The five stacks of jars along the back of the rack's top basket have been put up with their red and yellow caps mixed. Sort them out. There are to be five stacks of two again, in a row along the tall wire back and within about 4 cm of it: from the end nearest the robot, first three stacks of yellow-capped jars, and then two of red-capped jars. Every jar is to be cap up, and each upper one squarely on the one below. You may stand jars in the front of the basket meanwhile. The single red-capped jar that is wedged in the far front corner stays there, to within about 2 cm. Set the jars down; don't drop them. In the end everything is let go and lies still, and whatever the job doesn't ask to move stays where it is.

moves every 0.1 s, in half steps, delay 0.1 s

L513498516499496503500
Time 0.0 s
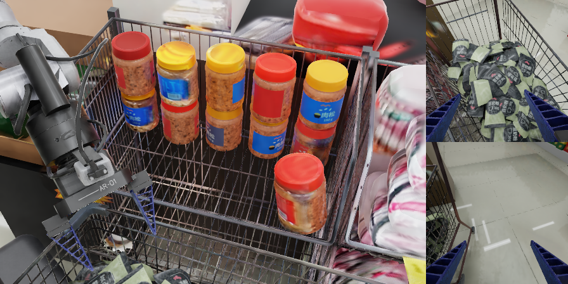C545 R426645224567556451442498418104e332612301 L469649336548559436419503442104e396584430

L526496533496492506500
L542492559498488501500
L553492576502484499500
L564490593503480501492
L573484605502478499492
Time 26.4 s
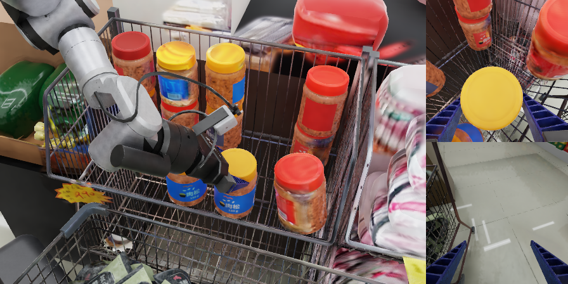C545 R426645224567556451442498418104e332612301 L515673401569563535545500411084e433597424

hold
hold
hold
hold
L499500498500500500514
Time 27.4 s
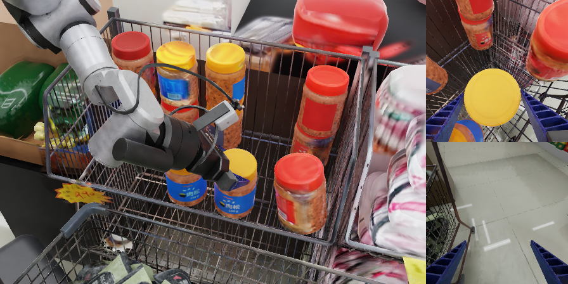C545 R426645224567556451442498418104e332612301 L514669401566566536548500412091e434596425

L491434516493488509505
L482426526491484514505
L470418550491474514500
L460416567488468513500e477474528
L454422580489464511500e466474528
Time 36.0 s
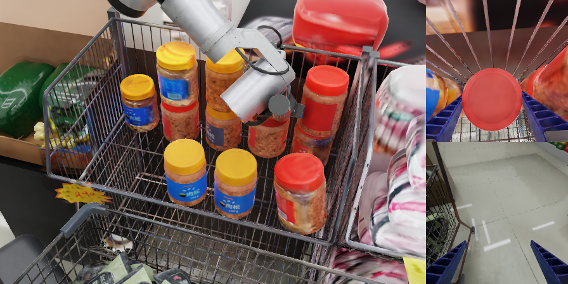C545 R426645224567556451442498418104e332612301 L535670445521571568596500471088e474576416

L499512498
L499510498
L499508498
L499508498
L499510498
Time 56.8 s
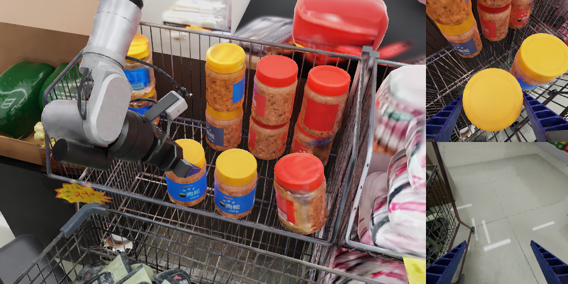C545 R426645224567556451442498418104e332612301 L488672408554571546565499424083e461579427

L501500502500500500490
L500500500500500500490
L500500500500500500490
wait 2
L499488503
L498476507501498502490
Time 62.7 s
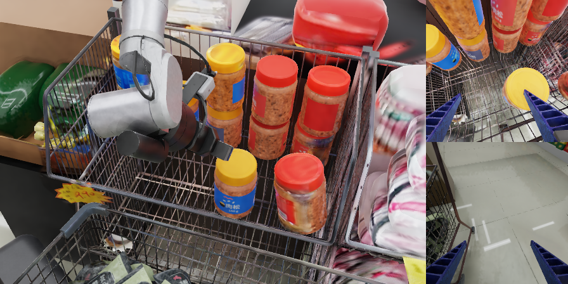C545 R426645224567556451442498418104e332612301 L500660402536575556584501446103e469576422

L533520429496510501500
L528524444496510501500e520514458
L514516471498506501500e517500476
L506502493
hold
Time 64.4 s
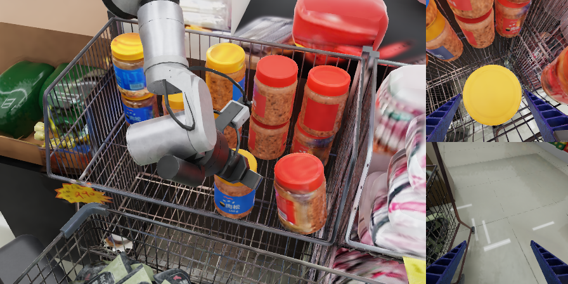C545 R426645224567556451442498418104e332612301 L513672401538577552580500440103e472578416

L504500505500500500469
L501500504500500500483
L501498502500498500489
L503498501500498500489
L503500501500500500489
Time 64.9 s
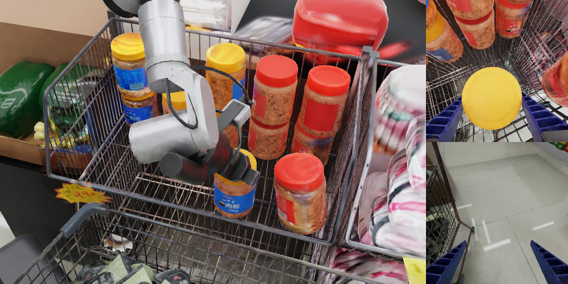C545 R426645224567556451442498418104e332612301 L514672402538577552580500441084e472577417

hold
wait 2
L500480500
L499462503
L487444516499494498490
L475434529499488498490
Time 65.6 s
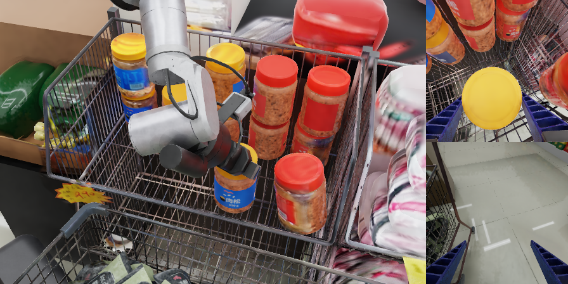C545 R426645224567556451442498418104e332612301 L513665403537577552581500442084e473571420

L460424546500482500490
L448420559500478500490
L439424569501476502490
L435426575501474502490
L434432579502472499490
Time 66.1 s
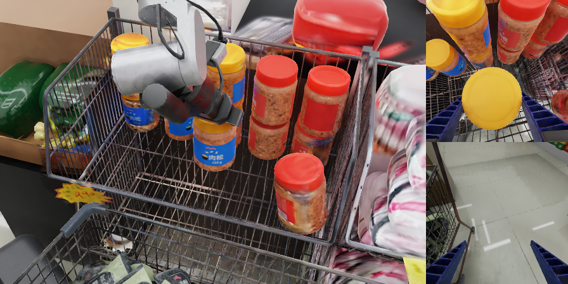C545 R426645224567556451442498418104e332612301 L499646419525577558592499462084e475546423

L431438583503472501490
L432452584503478503490
L430460590504480505490e521386384
L435474603506488504490
L455492595
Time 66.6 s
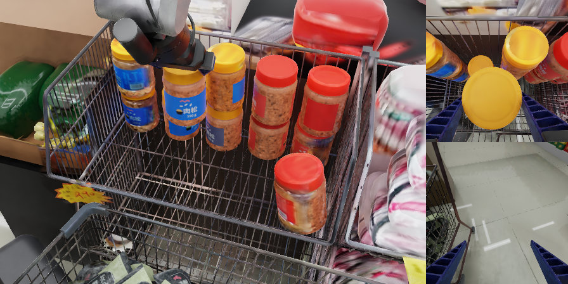C545 R426645224567556451442498418104e332612301 L484635440514577562598498479084e480515408

L466500584503510503490
L481504572503520503490
L488508552503524501490
L494504541503524501490
L496502527501522502490
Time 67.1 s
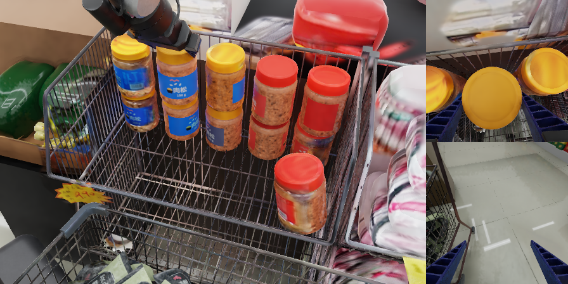C545 R426645224567556451442498418104e332612301 L481636454524577559593499463084e478515411

L496500523502522499490
L496498517502518499490
L494498513503512501490
L497500510503512501490
L497500508500512500490
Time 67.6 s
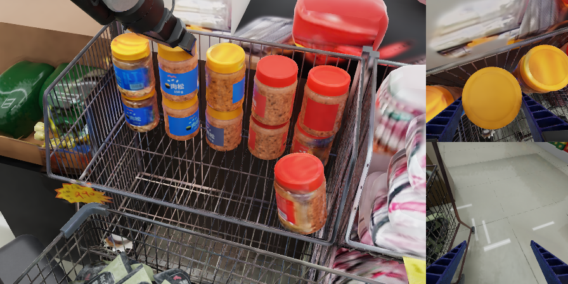C545 R426645224567556451442498418104e332612301 L482637457535577553584500446084e477517414

L495498508
L495498508
L498498505
L500498504
L498498505
hold
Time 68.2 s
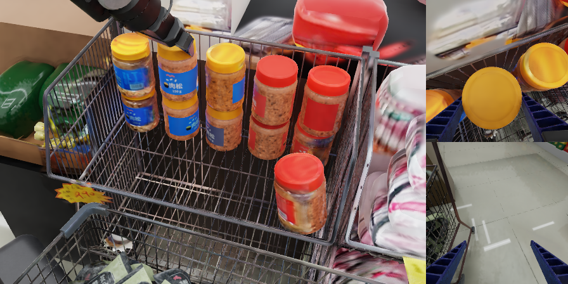C545 R426645224567556451442498418104e332612301 L481637458537577552582499443084e477518415

hold
hold
hold
L500504500
L500508500503500501490
L501510497
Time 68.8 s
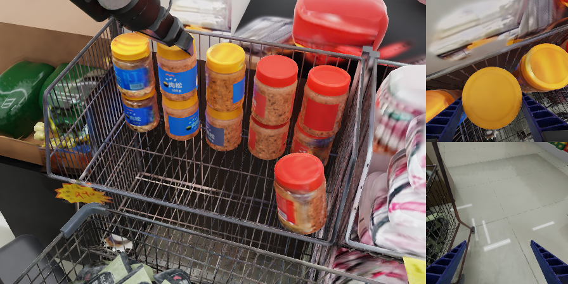C545 R426645224567556451442498418104e332612301 L481637459536577553583500444084e477519416

L503512497
L501510497
L501508497
L504508499
L504508499
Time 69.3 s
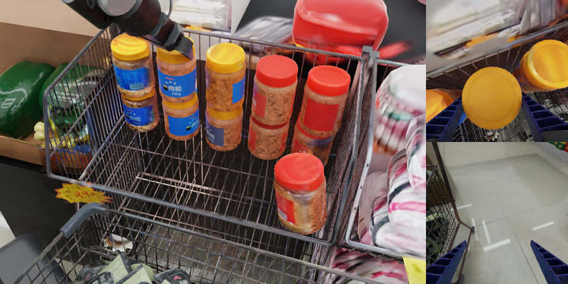C545 R426645224567556451442498418104e332612301 L481639459536576554583501444084e477521418

L500500500
L500500500500500500490
hold
hold
hold
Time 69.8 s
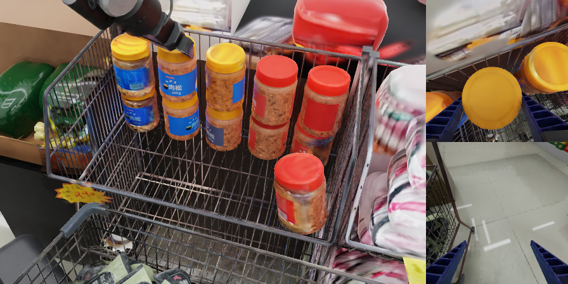C545 R426645224567556451442498418104e332612301 L481639459536576554583501444084e477521418

hold
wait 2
L502500499499500498515
L502498499499500498515
L500484500496500501510
L499470503493500505500
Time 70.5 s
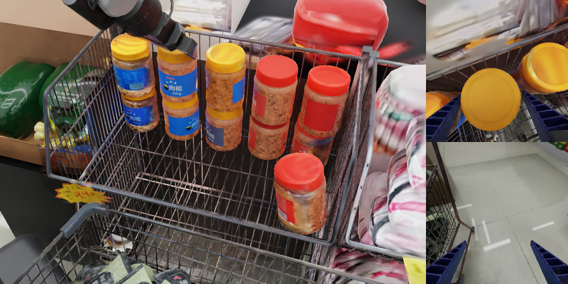C545 R426645224567556451442498418104e332612301 L482639459537576553583500444097e477520417

L498450507495500504500
L498436507495500504500
L497426503492500507500
L495420504492500507500
L495428504494500507500
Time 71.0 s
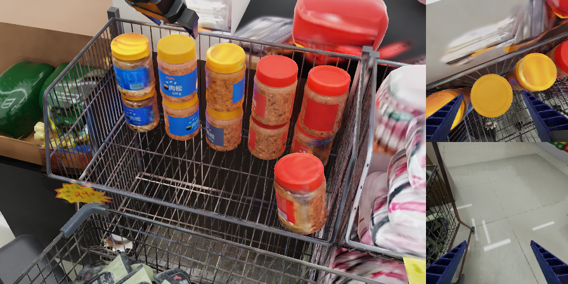C545 R426645224567556451442498418104e332612301 L482624459533582547582499443097e476506403

L496442500495498504500e443432486
L500468500e458458501
L501492497
hold
hold
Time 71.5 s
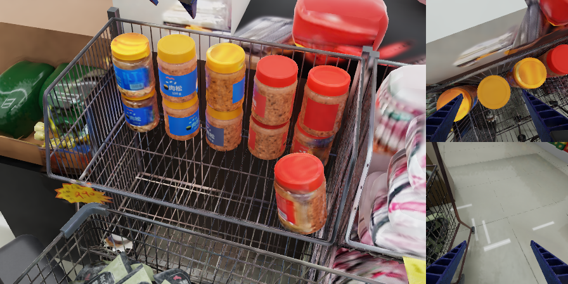C545 R426645224567556451442498418104e332612301 L481615459531584545583500444097e469495399

hold
hold
hold
hold
hold
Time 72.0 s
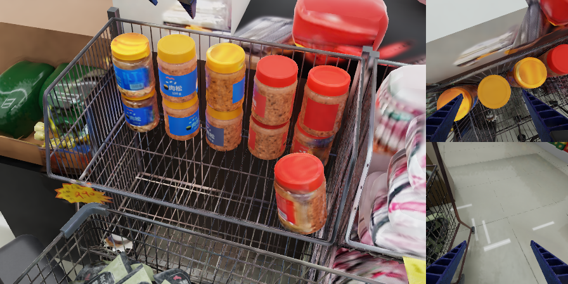C545 R426645224567556451442498418104e332612301 L481615459531584545583500444097e469495399

hold
hold
hold
hold
hold
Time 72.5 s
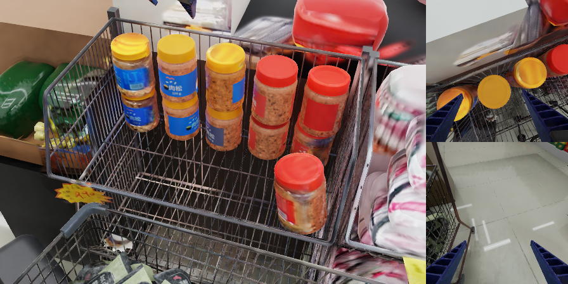C545 R426645224567556451442498418104e332612301 L481615459531584545583500444097e469495399

hold
hold
hold
hold
hold
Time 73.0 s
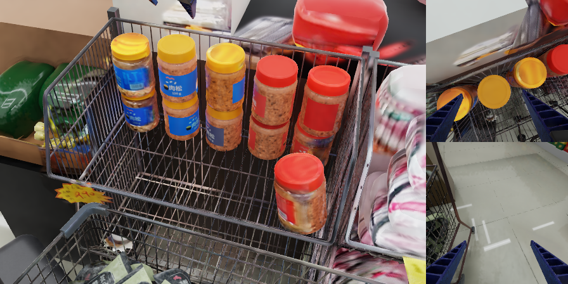C545 R426645224567556451442498418104e332612301 L481615459531584545583500444097e469495399

done
